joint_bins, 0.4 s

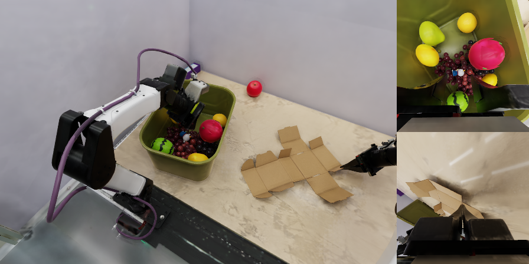R joints -6 140 118 -58 -25 28, 488 -266 41, 20 40 -89, -48 -76 -45, 1. L joints 5 72 55 -38 12 15, 303 304 149, 57 -16 -81, -24 -97 3, 56. Camera -133 13 741, 55 31 -78, 50 -87 1

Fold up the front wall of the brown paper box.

131 113 102 133 126 111 0 110 146 179 88 125 113 125
